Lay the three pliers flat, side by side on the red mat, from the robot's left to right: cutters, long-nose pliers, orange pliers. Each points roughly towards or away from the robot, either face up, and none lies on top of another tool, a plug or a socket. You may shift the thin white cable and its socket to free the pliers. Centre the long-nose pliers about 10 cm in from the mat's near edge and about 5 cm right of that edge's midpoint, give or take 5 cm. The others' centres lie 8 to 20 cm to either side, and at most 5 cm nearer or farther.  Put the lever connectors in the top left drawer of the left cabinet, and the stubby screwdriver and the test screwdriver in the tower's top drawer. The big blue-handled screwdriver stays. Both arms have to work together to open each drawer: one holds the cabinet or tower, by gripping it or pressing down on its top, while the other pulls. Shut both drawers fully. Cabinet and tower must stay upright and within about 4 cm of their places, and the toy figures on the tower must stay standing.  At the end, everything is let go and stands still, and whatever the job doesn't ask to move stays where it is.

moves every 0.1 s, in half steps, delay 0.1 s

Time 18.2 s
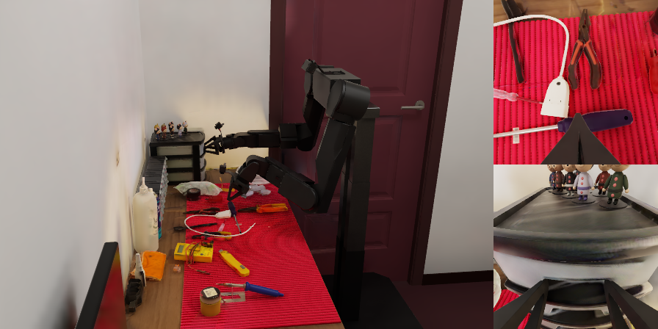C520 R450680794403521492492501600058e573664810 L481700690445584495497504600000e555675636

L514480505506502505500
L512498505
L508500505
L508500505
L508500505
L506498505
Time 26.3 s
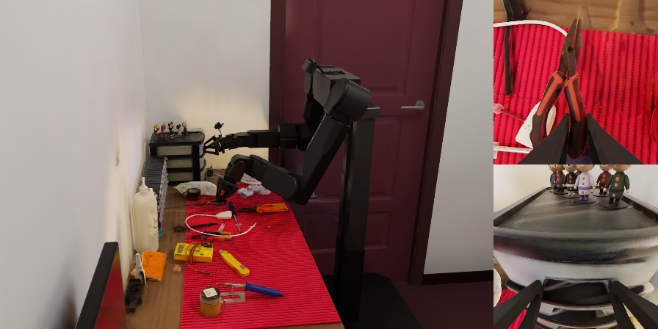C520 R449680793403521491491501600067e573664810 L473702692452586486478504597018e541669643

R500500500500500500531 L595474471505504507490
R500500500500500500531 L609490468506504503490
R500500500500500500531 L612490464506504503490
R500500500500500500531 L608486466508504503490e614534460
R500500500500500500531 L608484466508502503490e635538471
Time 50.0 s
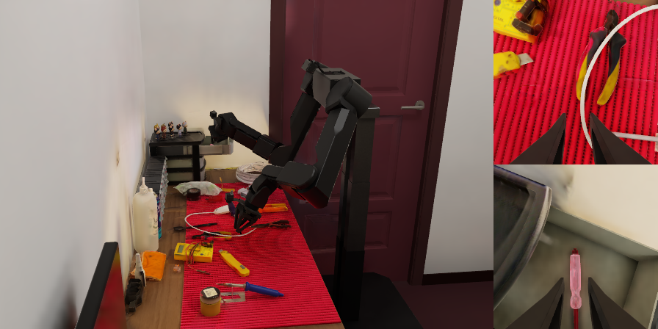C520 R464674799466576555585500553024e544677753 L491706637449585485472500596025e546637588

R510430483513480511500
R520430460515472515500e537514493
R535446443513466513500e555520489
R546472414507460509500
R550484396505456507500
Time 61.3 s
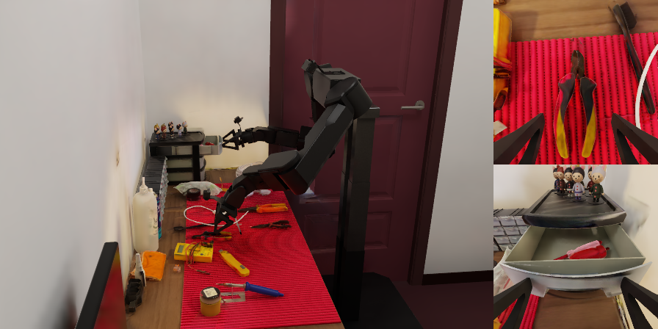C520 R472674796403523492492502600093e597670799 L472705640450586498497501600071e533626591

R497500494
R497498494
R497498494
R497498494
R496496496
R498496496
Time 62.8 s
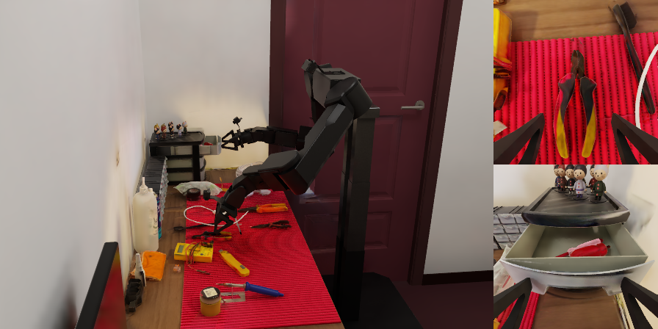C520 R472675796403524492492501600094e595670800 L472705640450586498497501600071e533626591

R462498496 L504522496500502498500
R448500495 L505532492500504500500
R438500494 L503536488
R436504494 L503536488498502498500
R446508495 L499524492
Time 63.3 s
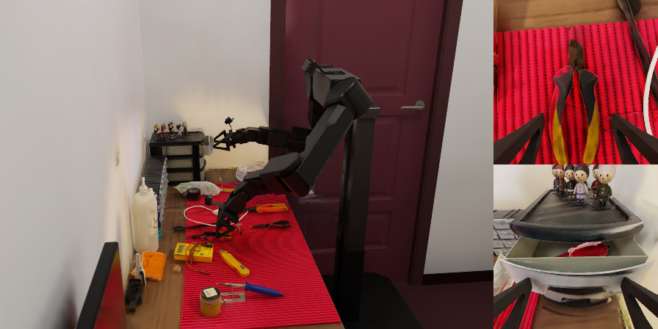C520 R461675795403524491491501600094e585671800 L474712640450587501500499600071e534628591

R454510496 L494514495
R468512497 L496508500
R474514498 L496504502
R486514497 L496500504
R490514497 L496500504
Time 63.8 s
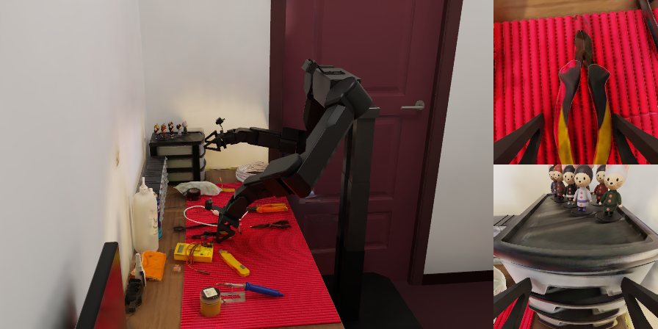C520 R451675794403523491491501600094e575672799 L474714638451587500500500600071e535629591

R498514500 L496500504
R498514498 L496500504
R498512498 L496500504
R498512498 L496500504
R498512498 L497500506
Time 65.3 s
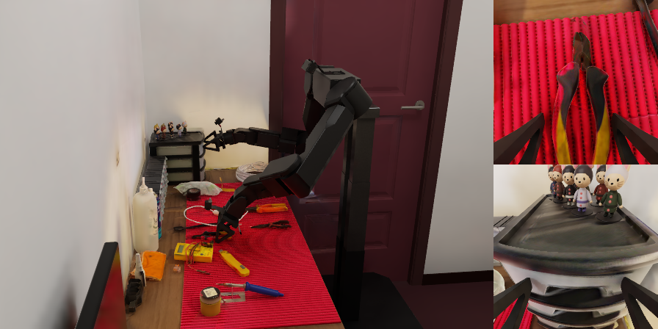C520 R450675794403522491491501600094e574672799 L474714639450587500500500600064e535629591

R500512498 L500500500500500500460
R500512498 L498500496500498500460
R500512498 L500500498500500500460
R500512498
R500512498
R500512498
R500512498
R500512498
R500512498
R500512498
R500512498
R500512498
R500512498
R512510499 L502486500
R524508498 L504474500
R555504493500498496500 L512446503
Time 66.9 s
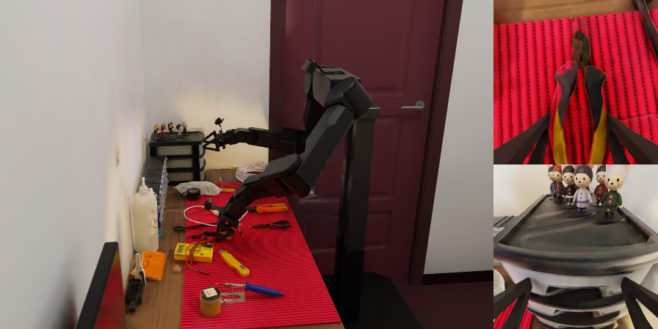C520 R450675794403523491491501600094e576672799 L474714639451587500500500600057e535628591

R579496489 L522424502
R586486466502496496460 L538412504503502506490
R575472445504494496460 L554414503503500506490
R557464409504490496460 L588444504504500502490
R544464390507490495460 L604466502506500503490
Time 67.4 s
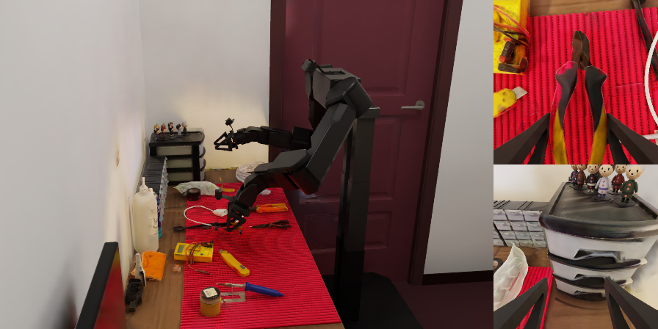C520 R466675786405530488486497599051e587672798 L485701635451587496496503600057e541623584

R528464374504486496460 L627488500506500499490
R518464369503484494474 L635496495504498498490
R495466379505486492494 L619494495506496501490
R471454379504486498500 L609496496506496501490
R453458385504486496500 L589506494
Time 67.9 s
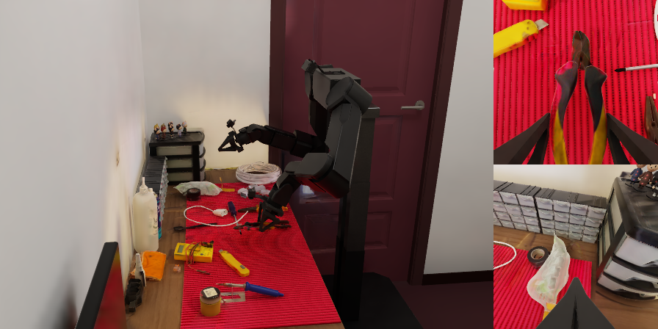C520 R469670757411541480473490596000e581676789 L514701631450587494492502600057e557624576

R444470386505486492500 L575516497
R432474391505486492500 L551528495504498500490
R428488393503486488500 L535536495
R427496397505488488500 L519540490
R425502397507488489500 L514542483
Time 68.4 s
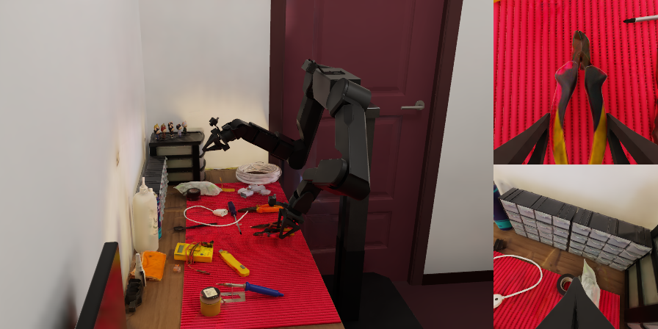C520 R453662729417548472460485591000e554677776 L530708630450587496492500600057e568628574

R426512395507486485500 L505530490
R421516396507486485500 L502518496
R419518398507488485500 L496506504
R421524398507488485500 L495500506
R423528396507488485500 L493496505
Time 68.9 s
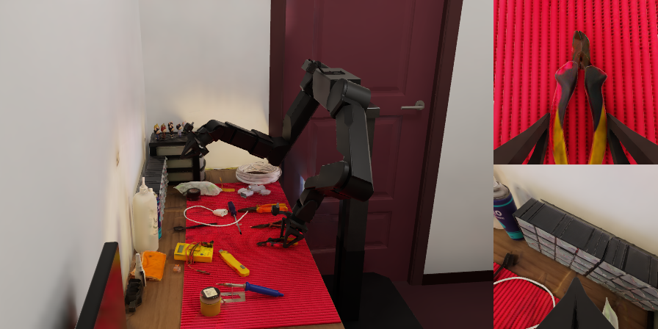C520 R433662704426558466448482583000e528667761 L532714627451587494491502600057e569629574

R425530397508488483500 L495496506
R433536405508488483500e417414446 L493496505502498500519
R438542416507490485500e422408449 L493496505502498500519
R453554443509494487500 L491484509502500502517
R470562457505498486500 L495474508
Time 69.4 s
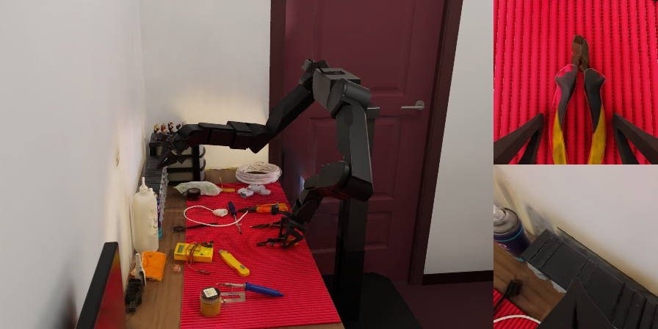C520 R414665681434566463438480576000e507648748 L531714627451587494490502599073e569629574

R489552471501498490500 L481450512497508506500
R501546484503500490500 L464428517493514511500
R503524490 L431422526488522521460
R503504486 L420432537484530525460
R506496482e496492502 L401448545479536528460
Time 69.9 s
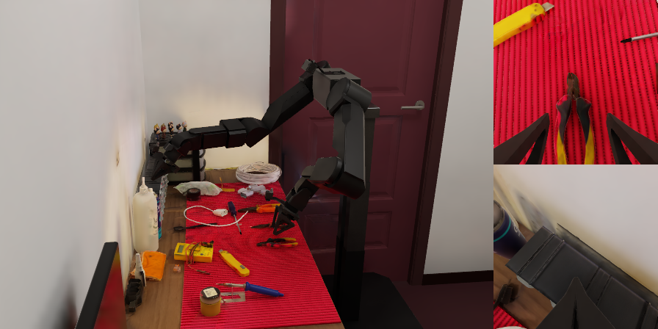C520 R410674678438570464436481574000e502640743 L521701629441580492500510600050e562626575

R507498485e496494504 L390460556479542530474
R505502492 L383468545473542534490
R498502504 L379474529467538535500
L377476531467538533500
L375472530467538535500e441474535
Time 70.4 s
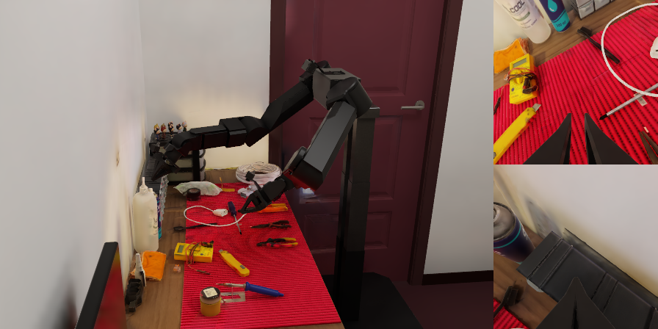C520 R411673675439570464435481574000e502639742 L493690643419559504529534590014e538621585

L373470526464536537500e453480532
L378478515465526533500
L375470522458522536500
Re493492511 L383472527454516536500e438492564
Re493490513 L401490529447506531500e440510579
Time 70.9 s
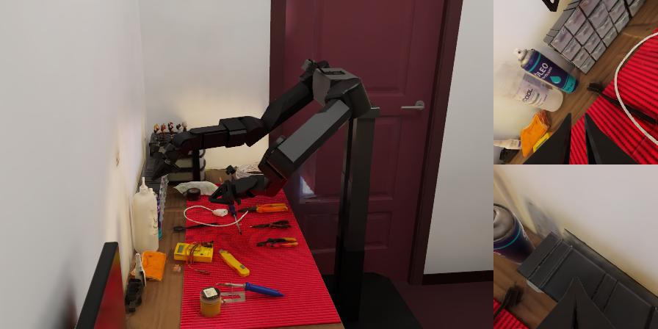C520 R412673675439570463435483574000e502639742 L464682654408535516537569562014e522616598

R497498508506498505500 L408500513445490531500
R496492500 L413500526443490533500
R498496498 L413494532441490533500e448514610
R500496498 L410488522445490531500e470520586
L411492502455484528500
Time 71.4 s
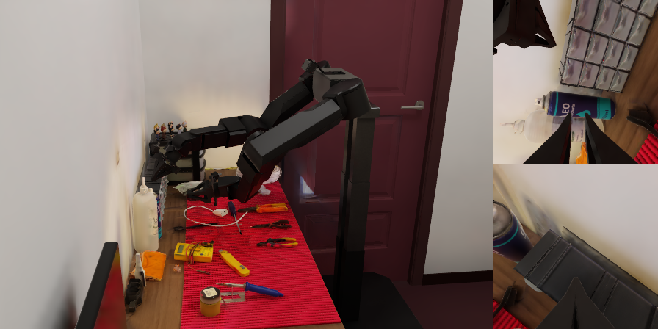C520 R411674676438570463435482574000e501638744 L443682664401514499514597522014e508619621

L426498497468488521500
L438500502477494514500
Re493490507 L458502496487496507500e509528507
Re493488507 L473502487494496503500e515528485
R498498504 L490504477502492500500
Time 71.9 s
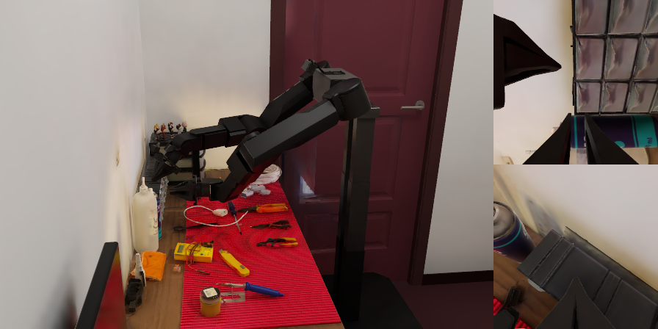C520 R412674676439570463435483574000e500637744 L428680667400500493500600500014e506623634

R498496498 L494500475
R500498496 L496498482
L497498486
L497498488
L497498488
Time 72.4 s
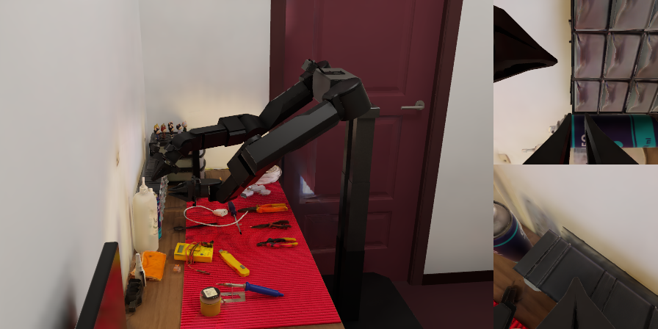C520 R411673676438570464435482574000e500636745 L427681666400501491500600501014e507625633

L497498490
L499498492
L500498496
hold
hold
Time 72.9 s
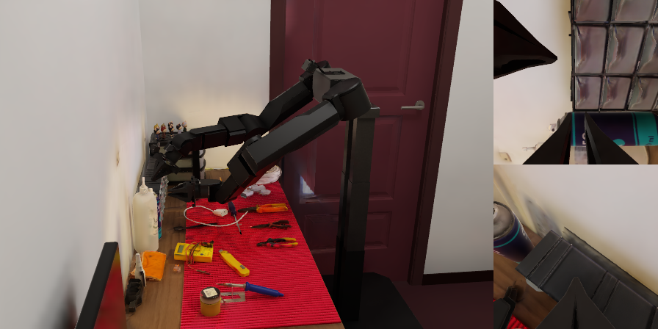C520 R411673676438570463435482574000e500636745 L427681664400500490500600500014e507626632

hold
R500504504 L496500504
R499508506 L491500505
R499516508 L479500506
R501526510 L471502509e510526505
R507536515 L468504515e511532511
R508544521 L473510510508496499500
R512544519 L479508506
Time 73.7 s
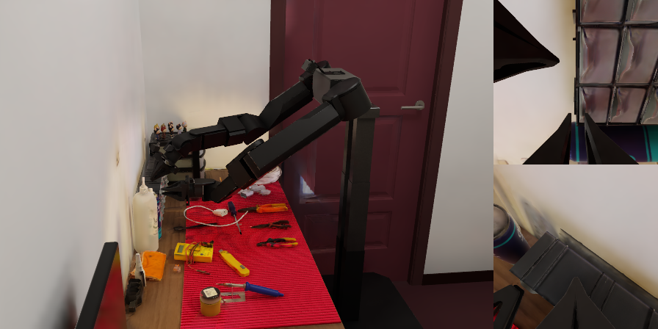C520 R410674677437568462436481574000e500636746 L421680665400499491499600499014e508628632

R517544514 L486502505
R515534507 L494506503
R512524505 L499506506
R510518503e499500508 L501508506
R510518501e499500506 L501508508
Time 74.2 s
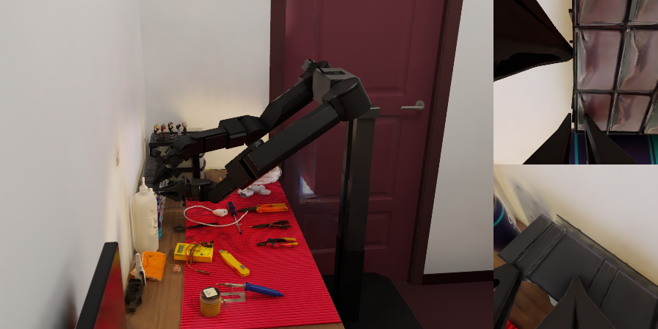C520 R411679679437568463436482575000e501638747 L418680665400499491499600500014e508629634

R508516503 L501508506500500498486
R508512499 L501508506500498498486
R508512499 L501504506
R506512499 L499500508
R506514501 L499500508
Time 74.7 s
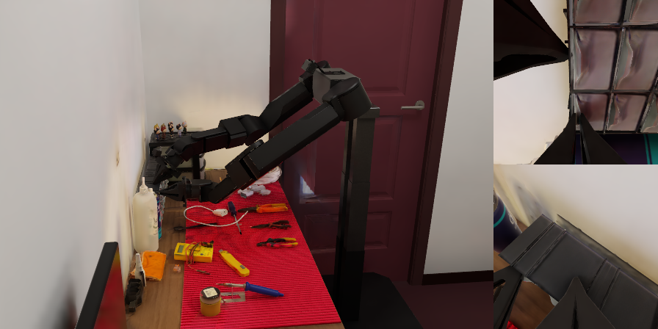C520 R411679679437568462436482575000e501638748 L419681665401499490499600500004e508630635

R506512499 L499500506e504506496
R506510499 L504500504e505506494
R506510499 L508500503
R506510499 L514500503
R506510499 L520500504
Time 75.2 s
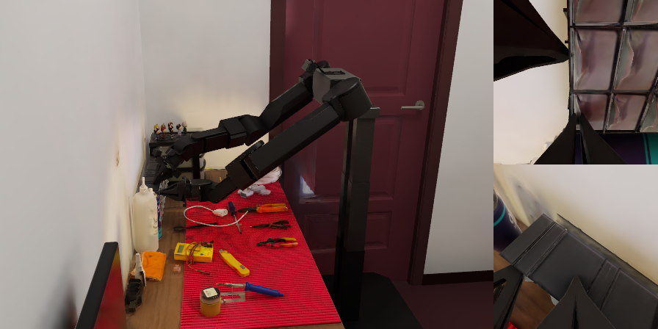C520 R412679679437568463436482574000e501638748 L419681665401500488500600500004e508630635

R506510499 L524500506
R504510500 L525500508
R504508500 L519500508
R504510502 L513500507
R504510502 L510498505
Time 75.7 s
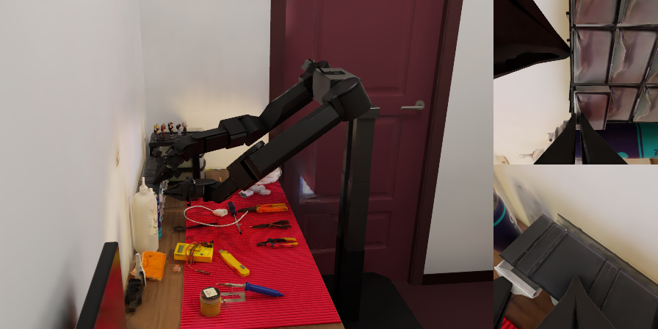C520 R412679679437568463436482575000e501638748 L422681665401500487500600500004e509630633

R504508500e496494504 L508498505
R504508500e496494504 L506500505
R504508502 L506500505
R504508500 L504498504
R504508500 L504500504
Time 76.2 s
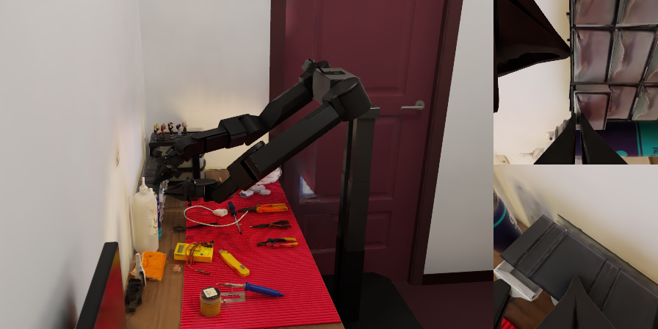C520 R412679679437568462436482575000e500637749 L423681665401500488500600501004e509630632

R504508500 L504500504
R504508500 L502500504
R504508500
R504508500
R504508500
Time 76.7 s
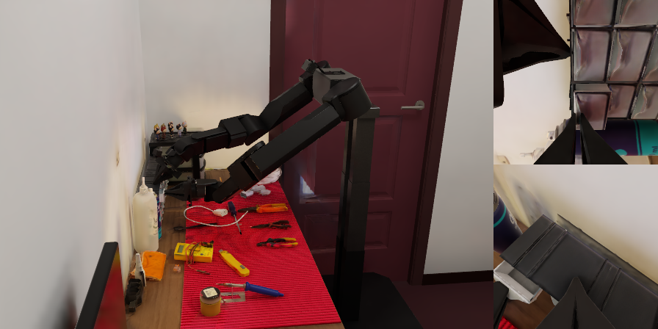C520 R412679679437568462436482575000e500637749 L424681665401500489500600500004e509630631

R504508500
R504508500
R504510500
R504510502
R506514503 L504500500
R506516503 L508500501
R506516503 L518502504
R508518503 L524502504
R508518503 L528502507
R508518503 L529500507e510506477
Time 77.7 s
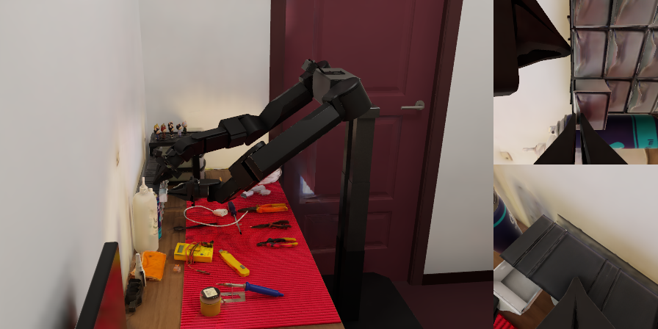C520 R412679679436567462436482575000e500637749 L427681666401499489499600500004e509630630

R508518503 L522500504e510508479
R508518503 L514500505506500499496
R508518503 L504500498
R508518503
R508518503
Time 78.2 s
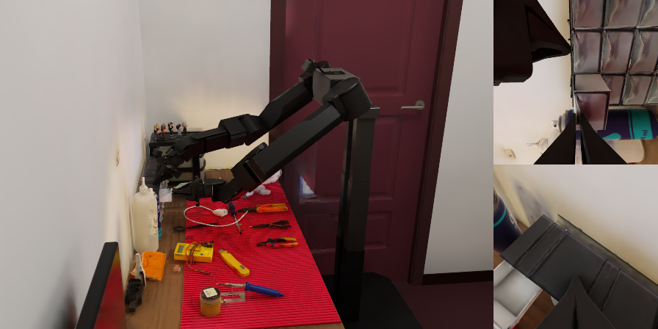C520 R412679679436567462436481575000e500637749 L430681666400500490500600499004e511630627

R508518503
R508518503 L500500500504498500520
R508518503 L500500500502498500520
R508518503e498494504 L508500497502498500515
R508518503e496494504 L514498497
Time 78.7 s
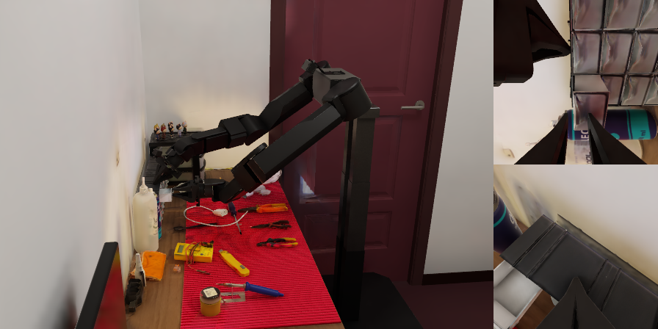C520 R412679679436567462436482575000e500637749 L431681667400500490500600500021e511630626

R508518505504498496500 L529500489506496497500
R508518505 L541502472511492493500
R504512500 L548500442524486484500
R502508500 L551498426536480479500
R496492500 L549492410547474474500
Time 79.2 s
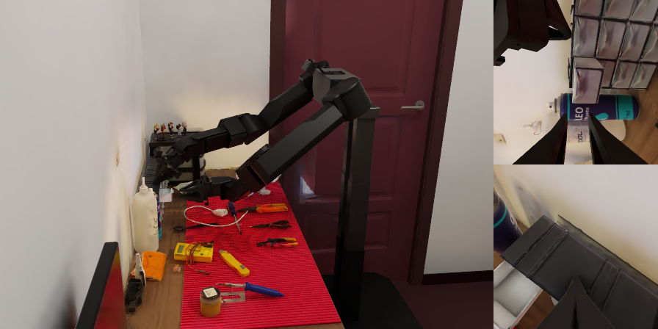C520 R412679679436567462436482575000e500636750 L440681661402509484507599512022e514629618

R490476499 L545494404551470471500
R485456511500506498500 L541486401553470473500
R482438522498510500500 L539488403553470473500
R477428550493514505500 L529492400553470473500
R470426586489522507500 L521498400553470473500
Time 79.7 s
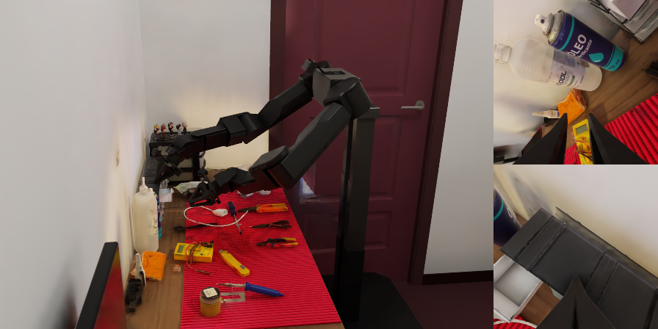C520 R413677682439572467438483576000e499636751 L450681636416546471522577560022e527624596

R472440604489526505500 L506502394549468474525
R477450596489524505500 L494510393549466474526
R482452559489514505500 L480520388549464474514
R485452535491508505500 L472528373547462472500
R485454513493506507500 L469534360543458472500
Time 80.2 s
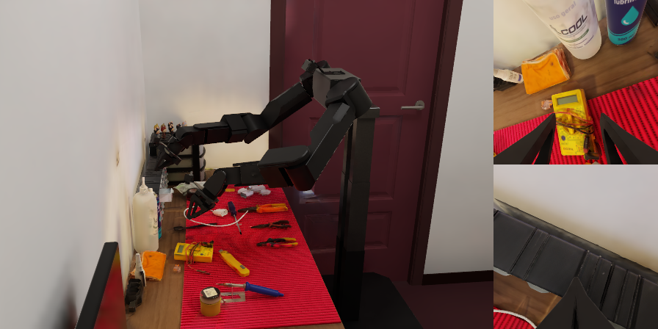C520 R410673703435572476452487587000e502640764 L452686617440579487520530593047e538619584

R486460503493502507500 L467536356541458472500
R488466501495500506500 L468540370536462475500
R488466503495502506500 L469546383532464477500
R486464503495502506500 L471544423526472484500
R486464501495500506500 L474540437515476491500
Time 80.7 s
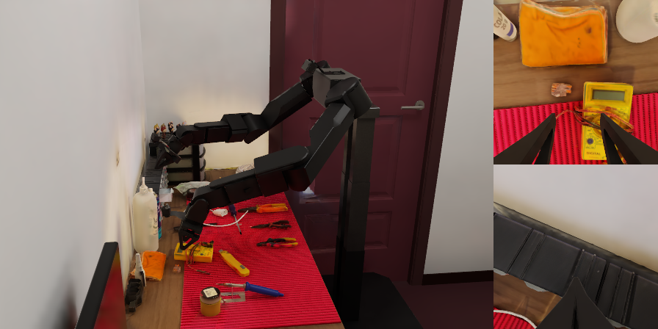C520 R410672704435572476453487588000e502640765 L448698593463593507498492600047e537620586

R488470503497500506500 L490530457509486495500
R490478503 L493518467502488498500
R492480501 L492502479500492500500
R494486497 L491496491
R498494500 L490492499
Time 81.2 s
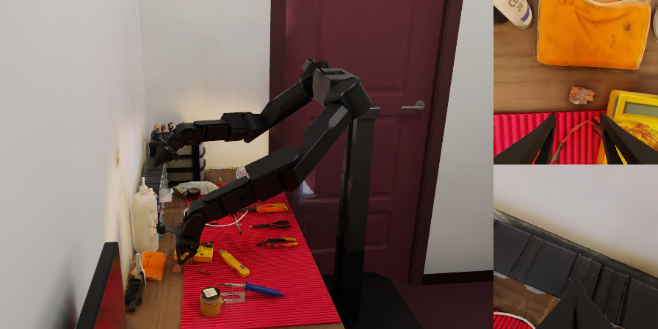C520 R409669704433570475454488588000e502639765 L447706587467594509491488599047e531623591

L490490499
L490490497
L490490499
L492490497
L496494498
hold
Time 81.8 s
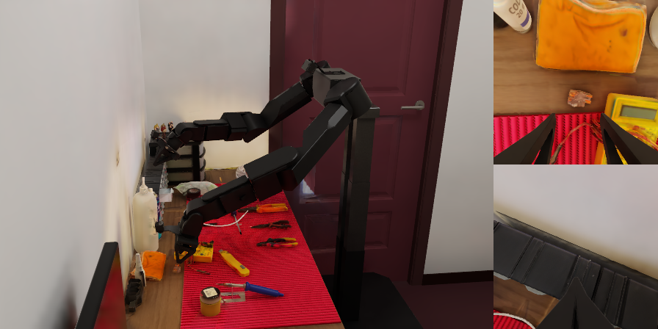C520 R408669704433570475454487588000e502639765 L446705587466594509490487599047e530623592

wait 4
L496502500
L494506499
L492516501
L489522505
L492530503
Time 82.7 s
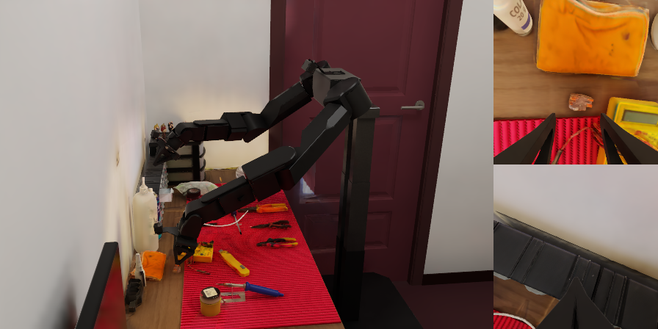C520 R408669704433570475454487588000e502639765 L444706587465593510490486598047e528623594

L496532502
L502534498
L504534496
L507530495
L507528493
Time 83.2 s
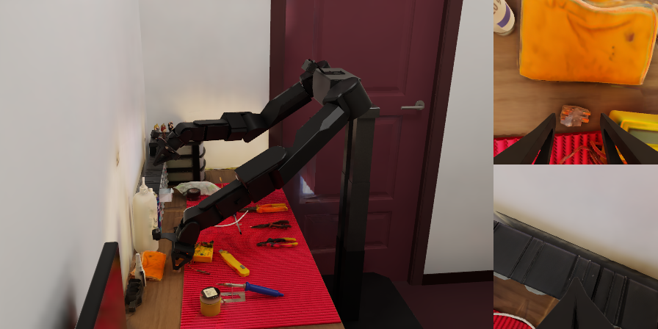C520 R408669704433570475454487588000e502639765 L442712589464593511489484598047e522626602

L507518491
L507514487494498497500e488502519
L507508493
L509508489496500496500
L506506499
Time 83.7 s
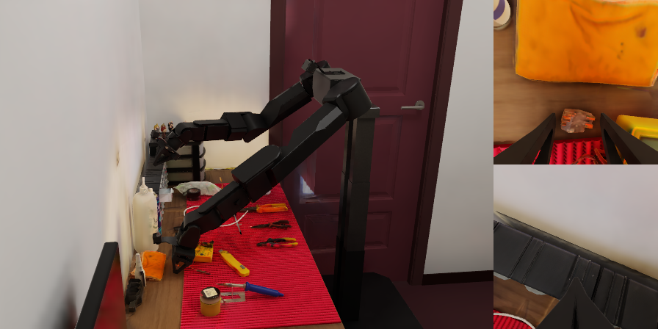C520 R408669704433570475454487588000e502639765 L442715589464593511489484598047e519627607

L507506495494500497500e502502498
L507504495e507502489
L501500508506504503500e502500498
L522520484485510489500
L494500503510488505500
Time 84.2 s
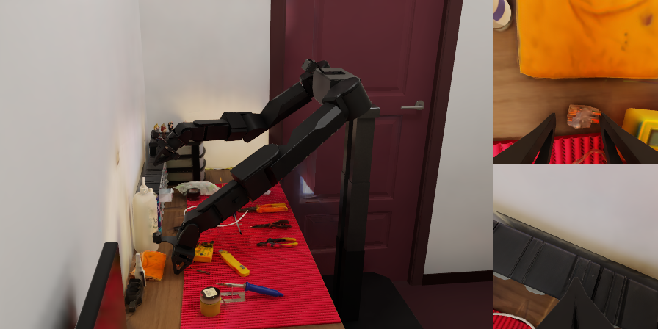C520 R408669704433570475454487588000e502639765 L443715588465593508492488599047e518626608

L504506500e502502496
L502502504496506498500
L508506497
L507504491
L505504492
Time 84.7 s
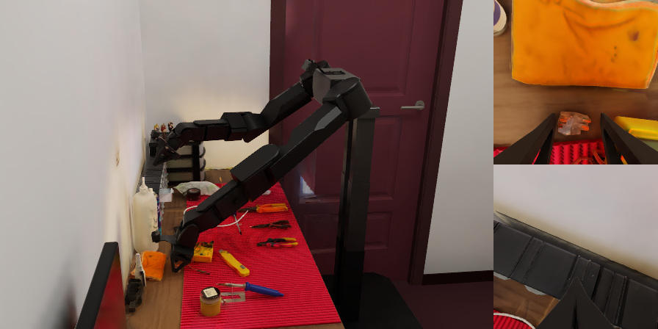C520 R408669704433570475454487588000e502639765 L441714590464593510490485598047e518626608

L505504494
L503502494e505502494
L495498508e505500494
L484492523513494507500
L499502506
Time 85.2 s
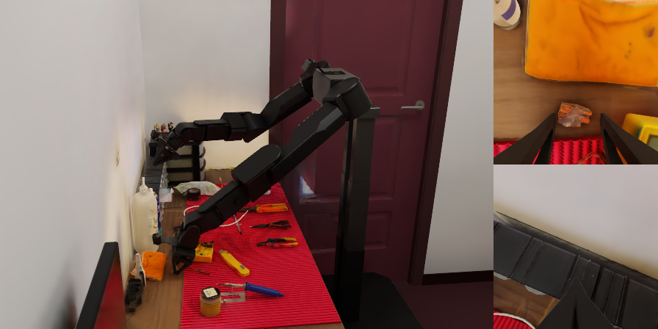C520 R408669704433570475454487588000e502639765 L443715587465593508489487598047e519627608

L498500504
L498498504
hold
L498496498
L498496498
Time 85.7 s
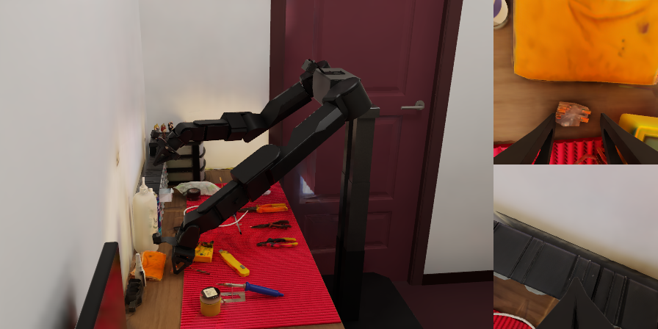C520 R408669704433570475454487588000e502639765 L442716589465593509490486599047e518627609

hold
hold
hold
hold
L502500496
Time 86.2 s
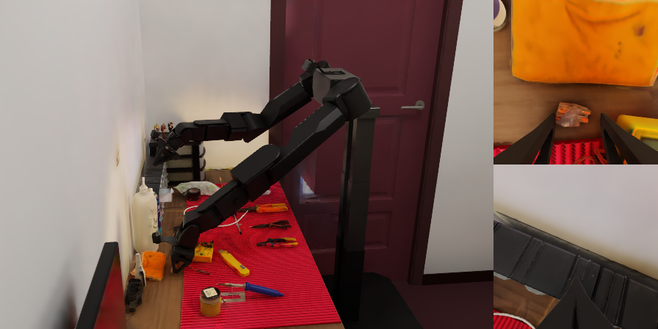C520 R408669704433570475454487588000e502639765 L442715590465593510490486599047e518627608

hold
hold
L504506500
L504506502
L504504500
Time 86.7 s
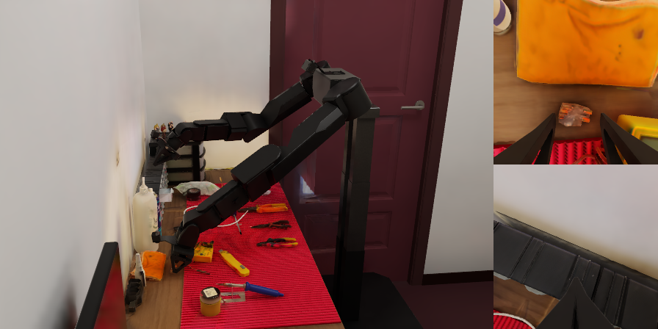C520 R408669704433570475454487588000e502639765 L442714589464593509490486599047e519627607

L502504498498500500500
L500504502496502502500
L501502494490500499500e516506481
L500502496486502499500
L498500498490500501500
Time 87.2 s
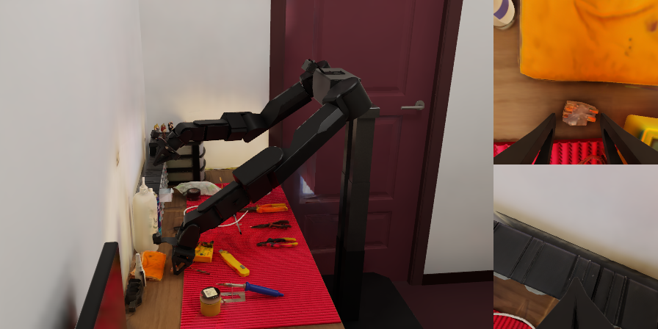C520 R408669704433570475454487588000e502639765 L443716587466594504489492599047e521628606

L498500504492504501500
L500500502496504500473
L500500500498502500473
L501500494498500500485
L500500498498500500488
